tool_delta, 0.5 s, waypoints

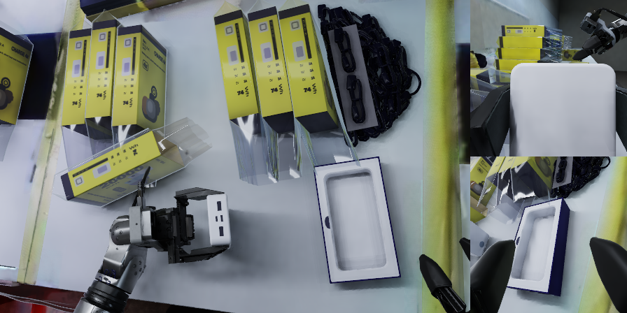R 94 588 2, -49 38 79, 82 51 26, 59. L -191 599 47, 96 -25 10, 10 -1 -100, 69. Camera 717, -26 94 22, 96 27 0

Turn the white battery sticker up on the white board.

R500500500500500500501 L504501366507482502495
